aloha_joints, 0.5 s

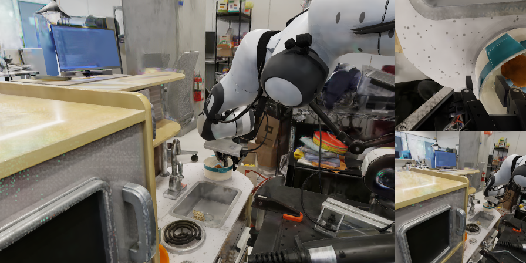R joints -15 86 -39 -61 44 145 38, 576 -520 50, 5 -27 -96, 100 0 6, 34. Camera 240 406 515, 44 -84 -31, -89 -46 0
[-0.262, 1.497, -0.675, -1.068, 0.771, 2.538, 0.666, 0.39]

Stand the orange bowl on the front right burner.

[-0.204, 1.395, -0.680, -1.213, 0.788, 2.551, 0.618, 0.39]
